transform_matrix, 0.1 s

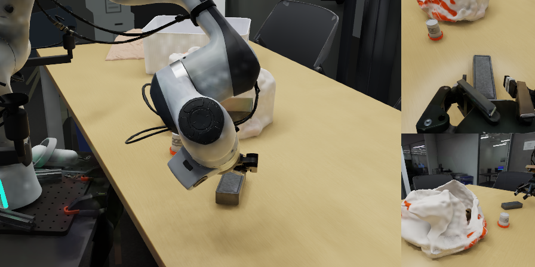R 502 -94 76, 13 77 -63, 99 -16 1, 71. Camera 471 -1087 591, -2 92 -40, 100 2 0
matrix: 0.093 0.987 0.135 0.502 0.620 -0.163 0.767 -0.094 0.779 0.012 -0.627 0.076; gripper: 0.071

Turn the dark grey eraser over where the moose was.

matrix: 0.123 0.982 0.146 0.507 0.631 -0.191 0.752 -0.100 0.766 -0.001 -0.643 0.064; gripper: 0.072
